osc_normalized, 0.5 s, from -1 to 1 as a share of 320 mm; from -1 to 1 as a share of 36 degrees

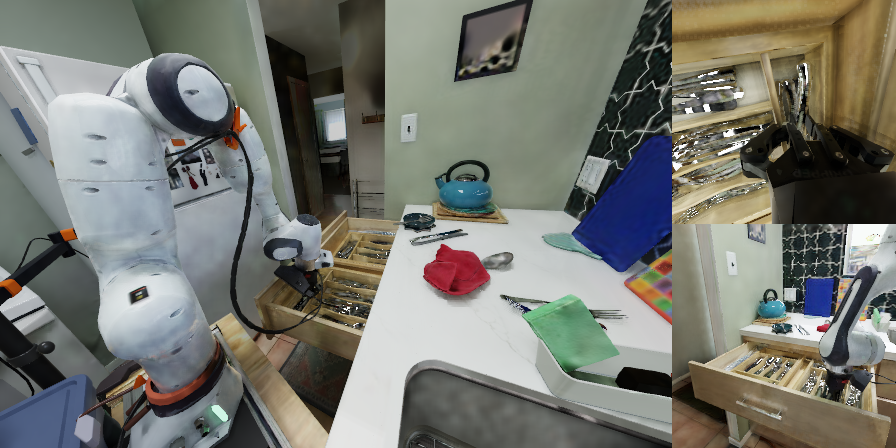R 362 87 -162, -4 21 -98, -11 97 21, 27. Camera 42 -438 396, 64 65 -41, 68 -73 -10

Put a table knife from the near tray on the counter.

[-0.002, -0.001, 0.000, 0.007, 0.002, 0.000, 1.00]
